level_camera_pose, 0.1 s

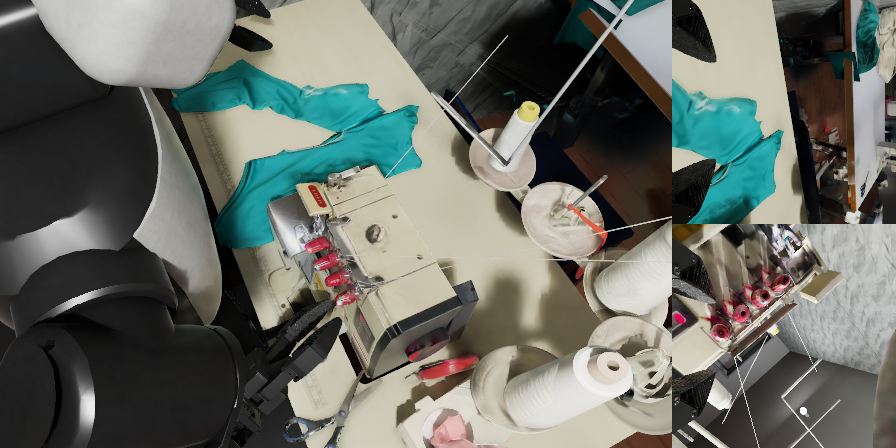R -4 655 244, 73 -34 60, 19 -74 -65, 67. L -124 657 833, 82 57 7, 11 -4 -99, 92. Camera 834, 0 86 51, 100 0 0
R499664311573466560519426435067 L469664458582557507511496401092

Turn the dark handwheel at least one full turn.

R500665308573468560516422439090
